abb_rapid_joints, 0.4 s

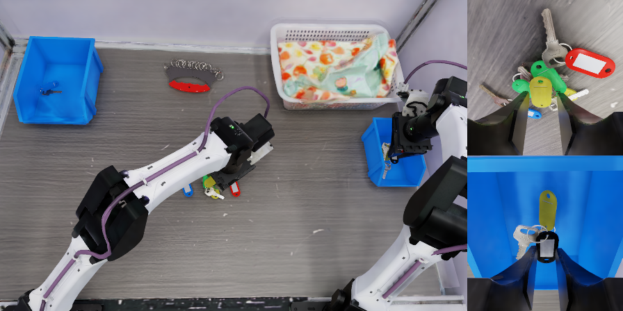R joints -27 121 99 -54 -6 -26, 388 -501 59, 26 -2 -96, -1 -100 2, 21. L joints -50 139 122 -66 -8 3, 320 -36 31, 19 -1 -98, -78 -60 -15, 32. Camera 12 -16 849, 41 -7 -91, -1 -100 7
T_ROB_R: MoveAbsJ [-27.4,120.8,98.7,-53.8,-5.7,-26.1], vmax, fine, tool0;
T_ROB_R: g_MoveTo 21.2;
T_ROB_L: MoveAbsJ [-50.2,139.0,122.3,-65.7,-8.2,3.3], vmax, fine, tool0;
T_ROB_L: g_MoveTo 32.5;

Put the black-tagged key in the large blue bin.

T_ROB_R: MoveAbsJ [-27.2,124.0,99.6,-54.3,-5.7,-25.9], vmax, fine, tool0;
T_ROB_R: g_MoveTo 17.1;
T_ROB_L: MoveAbsJ [-50.1,140.0,121.4,-64.8,-8.8,2.9], vmax, fine, tool0;
T_ROB_L: g_MoveTo 32.9;
